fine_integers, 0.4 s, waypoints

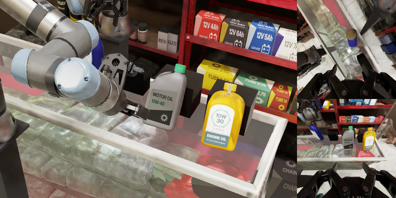R 451 -327 229, 0 67 -74, 100 0 0, 87. L 178 5 246, -8 -16 -98, 51 84 -18, 88. Camera 838 -1043 894, -33 72 -61, 90 44 3
45051,-32666,22910,-17922,-17908,-6885,8744,17756,510,24629,-8276,-29837,2755,8760

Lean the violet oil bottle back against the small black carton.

45034,-32683,22913,-17921,-17905,-6884,8750,8128,6582,23688,-9099,-30020,-51,8759
